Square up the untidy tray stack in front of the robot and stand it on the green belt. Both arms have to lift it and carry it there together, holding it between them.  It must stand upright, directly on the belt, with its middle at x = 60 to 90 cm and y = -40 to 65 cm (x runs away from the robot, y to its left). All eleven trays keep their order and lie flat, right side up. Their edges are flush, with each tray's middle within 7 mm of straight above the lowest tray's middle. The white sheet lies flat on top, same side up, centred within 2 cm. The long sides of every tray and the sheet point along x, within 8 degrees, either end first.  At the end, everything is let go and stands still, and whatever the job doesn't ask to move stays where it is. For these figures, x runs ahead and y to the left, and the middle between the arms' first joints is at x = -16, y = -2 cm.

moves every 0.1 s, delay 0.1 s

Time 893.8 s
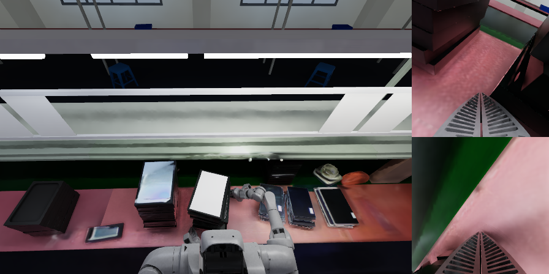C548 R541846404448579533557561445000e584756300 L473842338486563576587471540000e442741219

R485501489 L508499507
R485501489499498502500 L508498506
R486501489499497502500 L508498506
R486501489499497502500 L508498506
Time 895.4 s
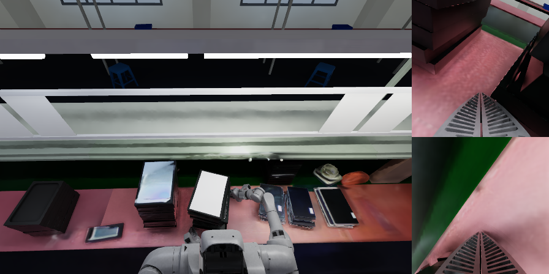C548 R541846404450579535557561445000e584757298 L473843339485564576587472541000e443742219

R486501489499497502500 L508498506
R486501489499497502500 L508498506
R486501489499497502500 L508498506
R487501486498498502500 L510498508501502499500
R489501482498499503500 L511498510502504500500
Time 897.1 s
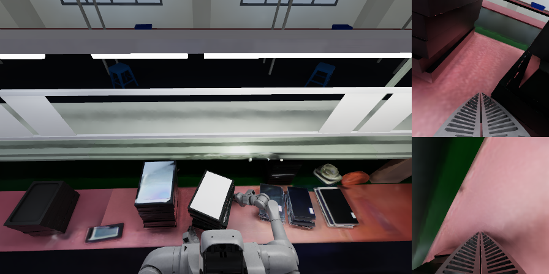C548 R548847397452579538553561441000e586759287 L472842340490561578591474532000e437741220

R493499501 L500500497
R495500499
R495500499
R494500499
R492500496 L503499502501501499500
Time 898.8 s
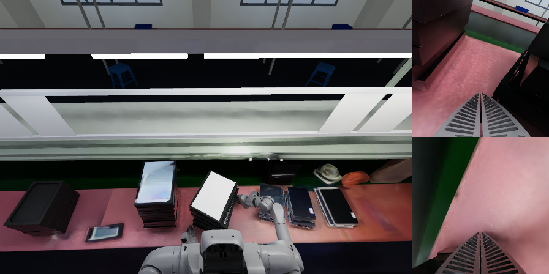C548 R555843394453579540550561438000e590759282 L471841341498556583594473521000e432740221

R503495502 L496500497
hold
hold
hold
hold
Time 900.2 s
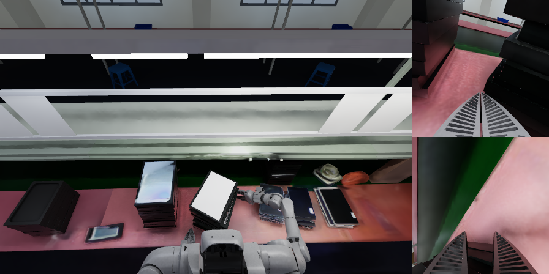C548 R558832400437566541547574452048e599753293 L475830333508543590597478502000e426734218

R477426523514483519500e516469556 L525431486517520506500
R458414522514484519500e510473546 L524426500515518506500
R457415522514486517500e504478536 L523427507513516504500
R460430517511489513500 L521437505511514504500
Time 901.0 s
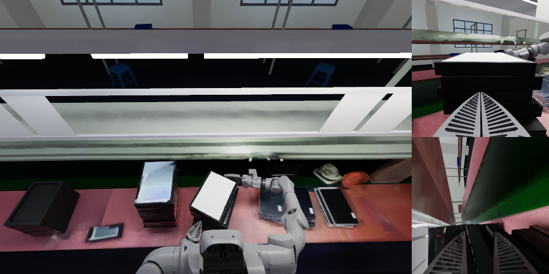C548 R532787410408526528524597489048e602740318 L490783333542514590591499457000e409717217

R488496485e516502480 L509497513
R496504485 L507499514
R498505490 L504500509
R499505493 L501500505
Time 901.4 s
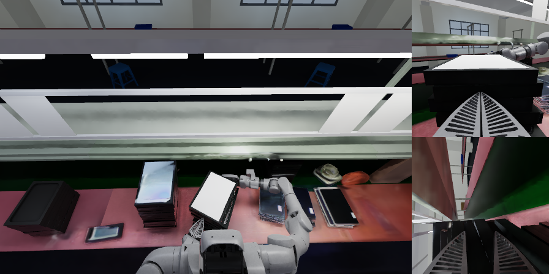C548 R528784407407524527522597492048e605740314 L494782337544514589589500455000e408718218

R505503505 L496500497
R511503515 L493500491
R514513518496500496500e496484527 L495519487496499501500
R515522515494501491500e497484524 L499538487493499503500
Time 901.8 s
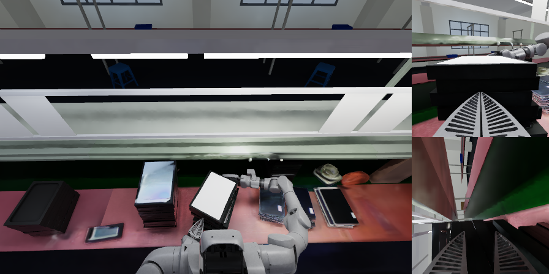C548 R530787408407526525524597489050e604739318 L493783335544514589589500455000e408718218

R513516511496501492500 L503540495493499504500
R505515500496500494500 L504533504494499503500
R497511492497499496500 L507518513497499502500
R494502490e512501487 L509507518
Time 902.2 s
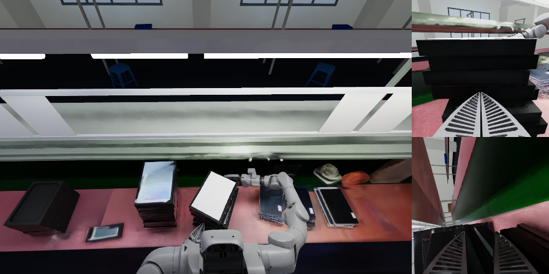C548 R534794411410537525534593484050e604735322 L494796333543523587590500456000e411721218

R495502487e516500484 L509500520
R500503491 L509499519
R500503493 L505499512
R500504494 L502499506
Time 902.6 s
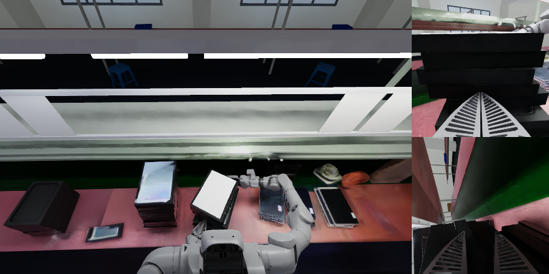C548 R532794409411537525534593484049e608735319 L497797339543524587590500456000e413725220

R499503495 L501499503
R499503495 L500499503
R499503495 L500499503
R499503495 L500499503
R499503495 L500499503
R499503495 L500499503
R499502495 L500499503
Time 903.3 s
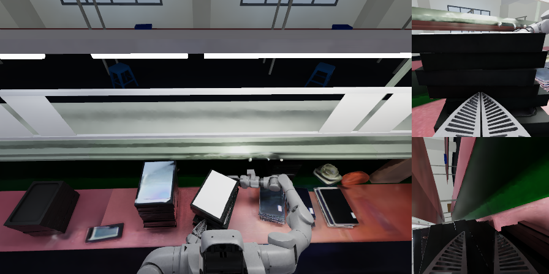C548 R532794409411537525534593484049e608735318 L498797339543524587590500456000e413725220

R499502495 L500499503
R499502496 L500499503
R499502496 L500499503
R499502495 L500499503
R498502495 L500499503
R498502496 L500499503
R500502499 L495499493
R502502502 L489499483
R504503507 L482502469
R506502513 L479505460
R506522510498501497500e489494518 L489530471493500503500
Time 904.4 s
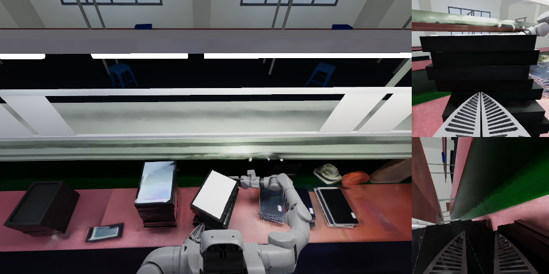C548 R534797409411538523535592482049e605735321 L493797331542523587590500456000e411722218

R505543505496501493500e482497519 L500553485488500506500
R505543505497501492500 L505554496489500506500
R501535503498500494500 L504545501491499504500
R496518496499500497500 L504526507495499502500
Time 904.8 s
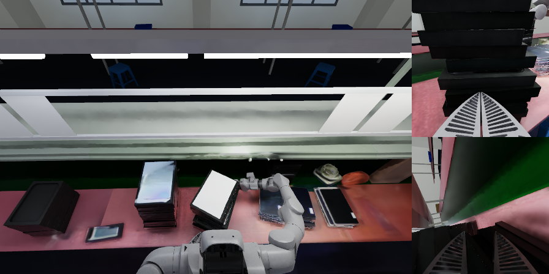C548 R537813408415548521543587477049e600735326 L493814324541537583590500456000e412722218

R491503492 L505511512
R491501484 L505503514
R493505479 L506501513
R493504479e521503474 L506499513
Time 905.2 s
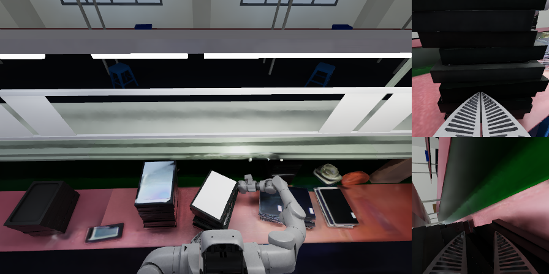C548 R533815405415549521544587477049e602737321 L495818328540540582590500456000e414726219

R494504481e520500477 L506499514
R500503491 L504499510
R500503493 L502498506
R503504503 L496498495
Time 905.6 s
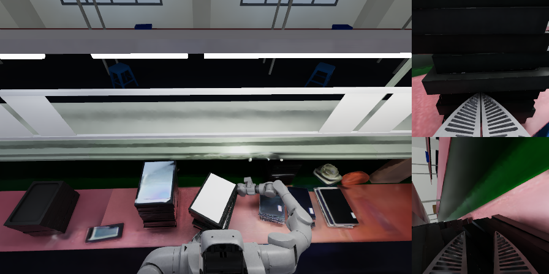C548 R532815401416549522544587478049e608738315 L496819330540541582590500456000e415728220

R509505514498499499500 L491500486
R508528513497499490500 L491522486495500502500
R507550513497500482500 L495543492491500505500
R503547503498500485500 L501536504493499504500
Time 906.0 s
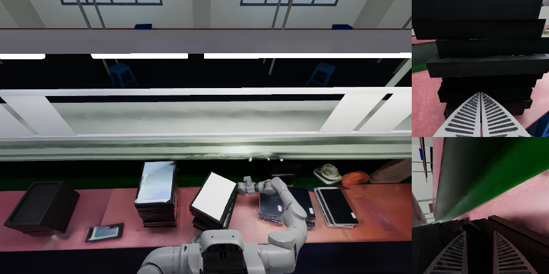C548 R532818403418553519549584475046e604737320 L494824326540544580590500456000e414727220

R500551496499500489500 L505521513496499502500
R500500500500500500500 L500500500500500500500
R500500500 L500500500500500500500
R501499504 L501502500
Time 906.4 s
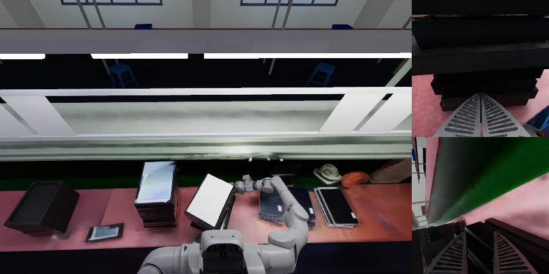C548 R532819404420557519552581474048e605737319 L495830327539548578590500456000e416730221

R500496505 L501503503
R500496504 L500501501
R499498503
R500498503
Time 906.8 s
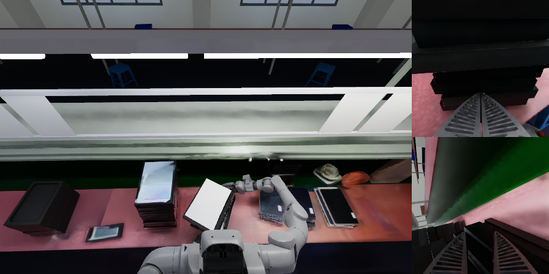C548 R532819404420557519552581474048e604737320 L495831327539549578590500456000e416730221

R500498503
hold
hold
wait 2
R501500502500500500519 L496500495
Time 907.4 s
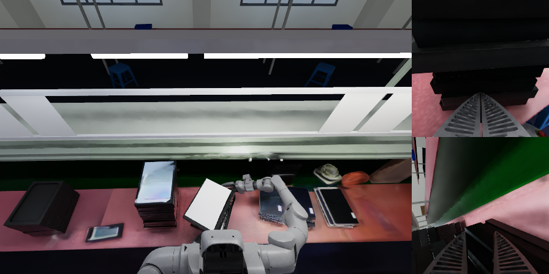C548 R532818405420557519552581474048e604736321 L495831327539549578590500456000e416730221

R502500504500500500519 L493500488
R508493499502499501511 L490488487503500498500
R514485493504499502500 L489475490505500497500
R521481487505499503500 L490465495507500495500
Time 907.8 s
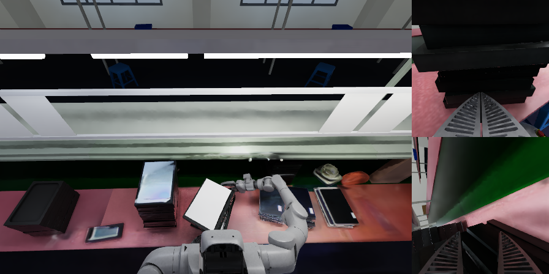C548 R533816405419556520551583476067e605736321 L492827325539546580590500456000e415728220

R524480483505498503500 L492459499509500494500
R521485485504499502500 L494466500507500496500
R515489489503499501500e519489488 L495477499505500497500
R508496494e511492494 L498488499503500498500
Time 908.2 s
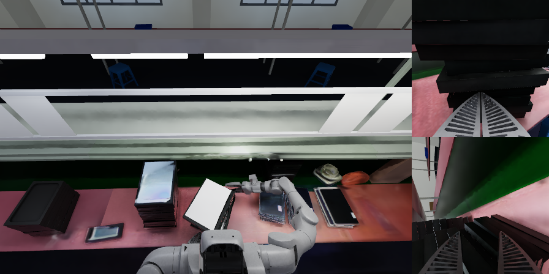C548 R540809400416551521548586482067e613733314 L489814325541535584590500456000e411723219

R505496502 L499496498
R502496504 L499499498
R501497503
R501498502
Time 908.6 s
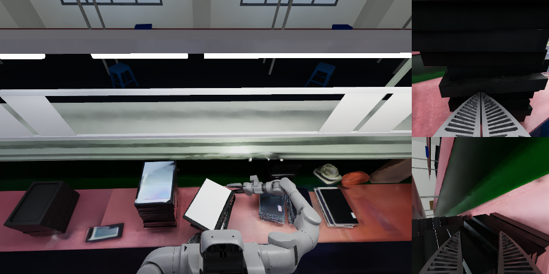C548 R542808399416551521548586483067e616731313 L489813325541534585590500456000e411722219

R501499502
R501499502
hold
hold
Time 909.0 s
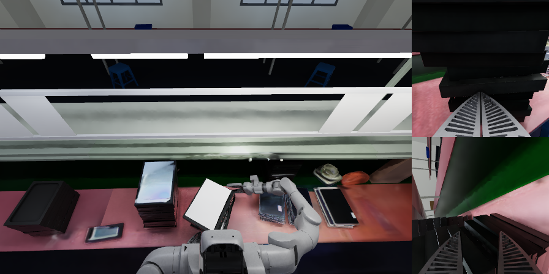C548 R542808399416551521548586483067e616731313 L489812324542533585590499456000e411722219

hold
R498499496499500501500 L502500504
R495499492 L504500508499500500500
R496500492 L507501512
R499503494 L508500514
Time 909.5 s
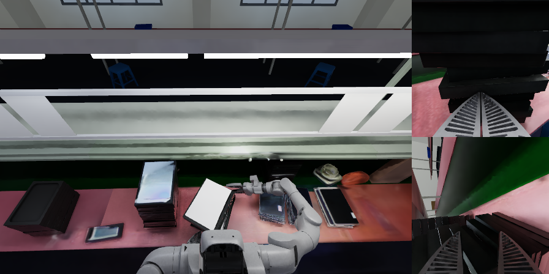C548 R541807398416550521547587483067e617731312 L490812326541534584590500456000e411722219

R500502497 L508500515
R500501498 L509500515
R499501498 L508500514
R499501497 L507500512
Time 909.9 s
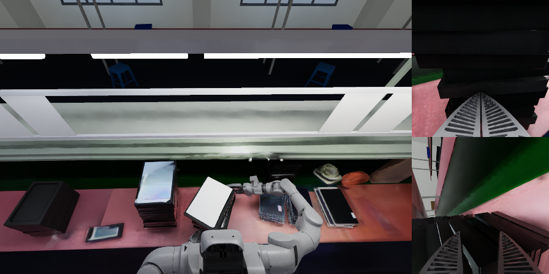C548 R541807398416550521547587483067e617731311 L492812331541534584590500456000e412725220

R499501497e504495499 L505499508
R499501498e504495500 L504499504
L503498503
R499499498 L503498503
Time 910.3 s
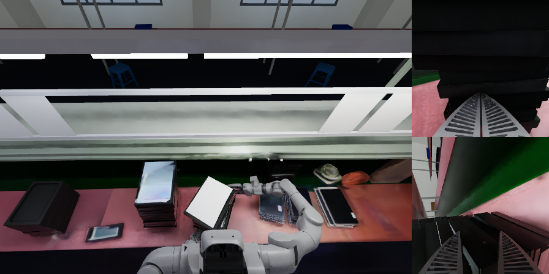C548 R541808398416550522547586482067e618730311 L493813333541534584590500456000e413726221

R499500497 L502499502
R499500497 L502499502
R499500497 L502499502
R499500498 L502499502
R499500498 L502499502
R499501498 L502499502
R499501498 L502499502
R499501498 L502499502
R499501498 L502499502
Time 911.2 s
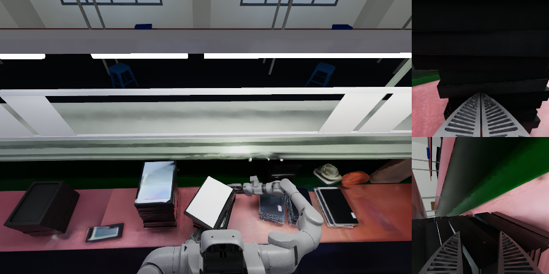C548 R541807398416550521547587482067e618730312 L493813333541534584590500456000e413726221

R502499504 L502499502
R505497510 L502499502
R494484519502501504500 L502499502
R483471525504503508500 L502499502
R478469522504503509500 L502500501
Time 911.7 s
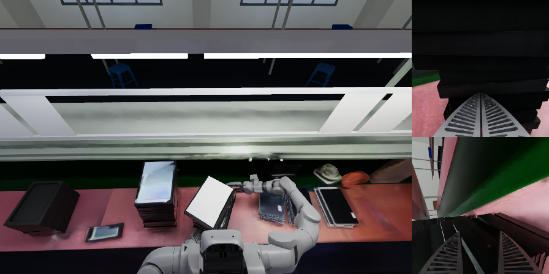C548 R539804401414547521544588482067e616730315 L493812333541534584590499456000e413726221

R479471521504503508500
R484482508502502505500
R489493496
R494501490
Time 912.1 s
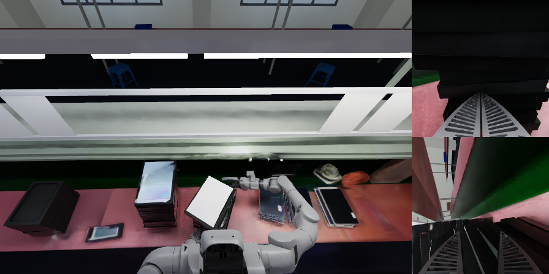C548 R531794404410537524535593484067e615731315 L493812333541534584590499456000e413727221

R496502490
R499502495 L498499492
R502502501 L496498483501500500500
R503502504 L502487476503500499500
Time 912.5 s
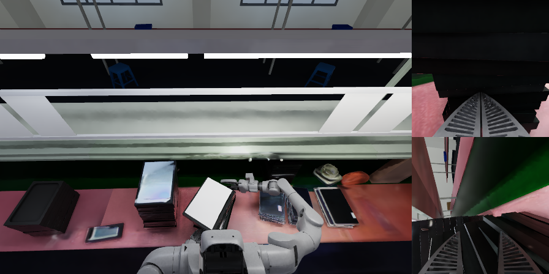C548 R529794401410537524534593484067e618731310 L493812332542534584590499456000e413726220

R504502504 L509479472504500498500
R503501504 L518470475505500497500
R502501504 L522467480505499497500
R501501504 L518474492504499498500
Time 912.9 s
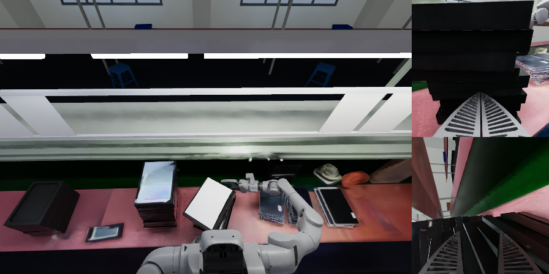C548 R529794401411538524535592484067e618731310 L499803323543528586590499456000e414722216

R502501504 L513483500
R502500503 L509492508
R501500503 L508498511
L507500513
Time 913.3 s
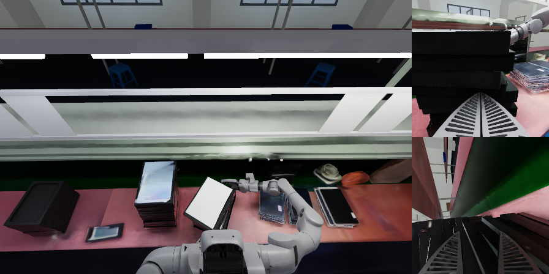C548 R530795401411538525535592484067e618731311 L504797324542525587590499456000e417722214

L506500513
L498498499502500499500
L490498484
Re503496501 L490485483504500498500
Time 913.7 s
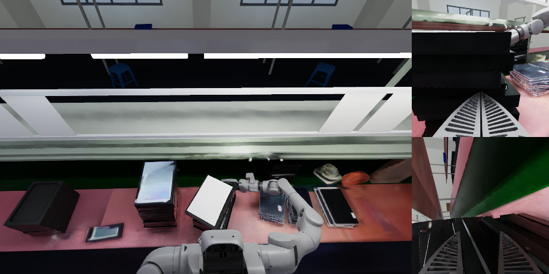C548 R530795402411538525535592484067e618731311 L505797325543524587590499456000e418724214

Re503496501 L494473488506500497500
R501496502 L501479501504500498500
L506492510
L508498514
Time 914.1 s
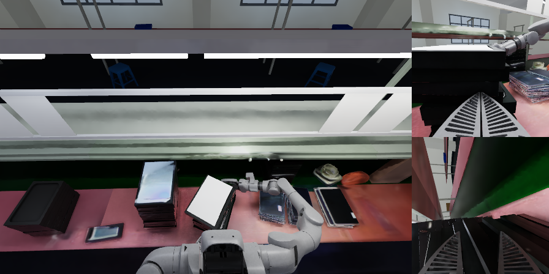C548 R530794402411538525535592484067e618730311 L504790323543518588590499456000e416721214

L507500515
L496499501501500500500
R499501497 L486497487502500499500
R499501497 L473482493506499497500
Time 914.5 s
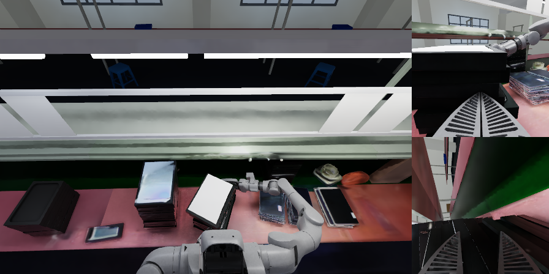C548 R530794402411538526535592484068e618730311 L505790326544517588590499456000e416723215

L465470504509499496500e483488507
L468467512509500495500
L475471512507501496500
L490483512505501498500
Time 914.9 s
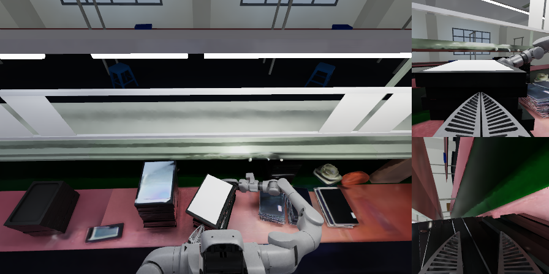C548 R530794402411538525535592484068e618730311 L492780328543505590590499457000e411720217

L502492513
L507497514
L507499514
L504499508
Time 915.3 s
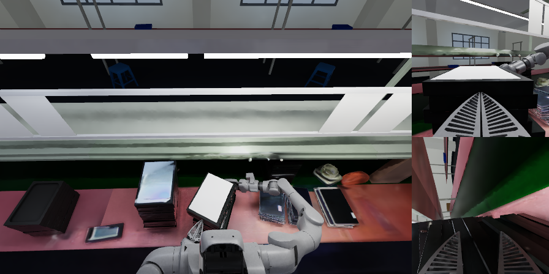C548 R530795402411538525535592484068e618730311 L493777333544502590590499456000e409721220

L500499504
R498500497
R498500497
R498500497
R498500497
R498500497
R498500497
R498500497
R498500497
R498500497
R498500497
R498500497
R503500505500499500482 L495499494
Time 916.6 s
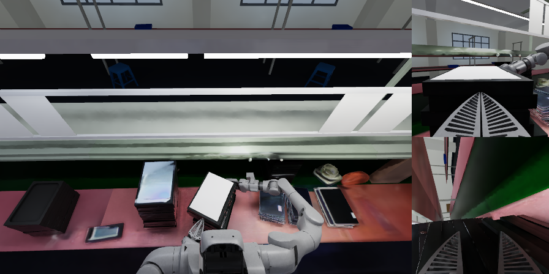C548 R530795403411538526535592484068e618730312 L493777334544502590590499456000e409722220

R507500514500499500482 L491499487
R508505515500499500492 L494521485495500502500
R506510509500498499500 L500542487490500505500
R505515503499498498500 L503555490487500507500
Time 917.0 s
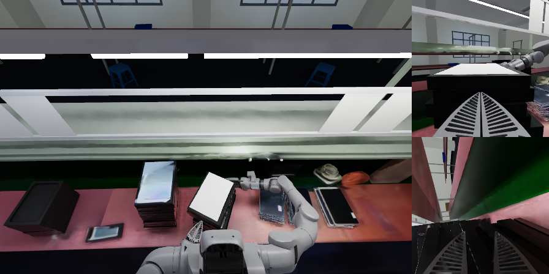C548 R533797406411539524536592485048e614730317 L492781331544506590590499456000e409720219

R504515502499498498500 L504557492486500507500
R501513498499498498500 L504547496489500506500
R499509497499498499500 L503536499492500505500
R495505491 L503519505496500503500
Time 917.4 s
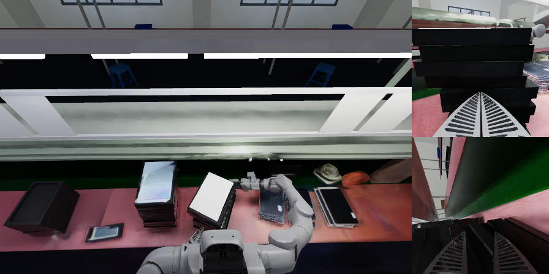C548 R535803405412542520540590484048e610731320 L494801328543525587590499456000e410722219

R492500488 L504507509
R495500491 L506500512
R500502496 L506500512
R500502498e505496499 L503500508
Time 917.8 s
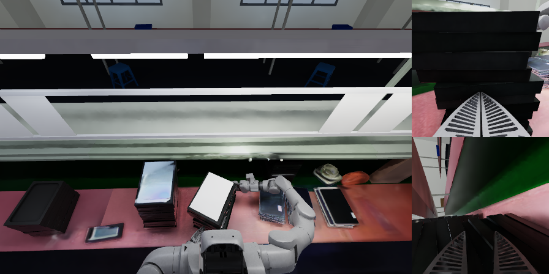C548 R533804402412542520540590485048e612731318 L496804331543528586590500456000e412724220

R500501499e504496500 L500499504
R504499505 L496499496
R506500509 L494499491
R506499514 L492500486
